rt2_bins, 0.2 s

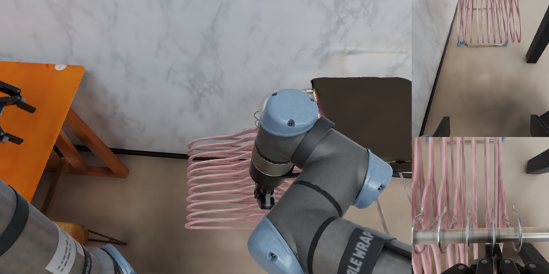R 349 -70 106, 0 -1 -100, -100 -7 1, 6. L 442 479 178, 4 -65 -76, -100 -7 1, 87. Camera 74 30 761, 54 5 -84, 8 -100 0

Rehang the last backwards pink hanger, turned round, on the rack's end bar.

0 128 128 128 128 128 128 254 128 128 128 128 128 128 1
